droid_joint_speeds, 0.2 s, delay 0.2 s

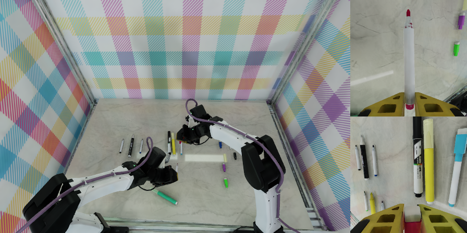R joints 29 119 90 -30 -29 39, 402 7 100, 16 63 -76, 2 -77 -64, 12. L joints -43 83 40 -12 19 -53, 213 30 81, 16 -61 -77, 2 -78 63, 9. Camera -80 4 868, 63 3 -77, 3 -100 -2

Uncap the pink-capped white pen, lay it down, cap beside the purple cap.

[-0.32, -0.37, -0.32, -0.71, 0.34, -0.52, 1.00, 0.70, -0.49, -0.08, -0.73, -0.22, 0.87, 1.00]
